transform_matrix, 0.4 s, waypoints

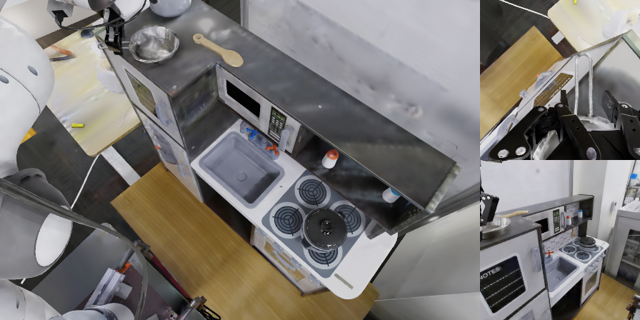R 534 380 401, -5 27 -96, 73 66 15, 47. Camera 272 -244 952, 34 29 -89, 65 -76 0
matrix: -0.677 0.735 -0.049 0.534 0.698 0.661 0.274 0.380 0.233 0.151 -0.961 0.401; gripper: 0.047

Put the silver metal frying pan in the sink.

matrix: -0.680 0.732 -0.048 0.532 0.696 0.665 0.271 0.383 0.230 0.151 -0.962 0.391
